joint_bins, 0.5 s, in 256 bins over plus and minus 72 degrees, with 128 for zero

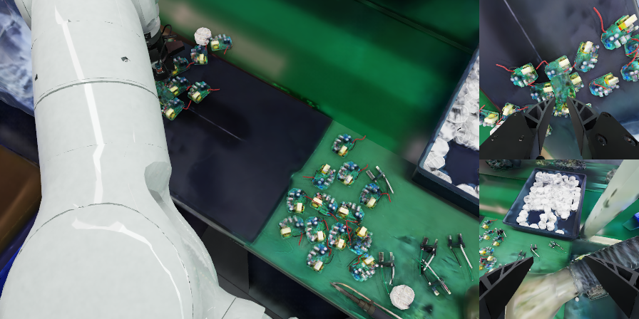R joints -21 12 0 -131 96 37 -20, 357 -316 229, 53 14 -83, 25 -97 -1, 89. L joints -8 -44 95 -54 -18 -40 -12, 351 576 60, 0 0 -100, -87 50 0, 30. Camera 39 141 805, 31 20 -93, 55 -83 0

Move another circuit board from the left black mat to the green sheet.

128 128 128 128 128 128 128 253 125 129 127 124 111 136 115 159
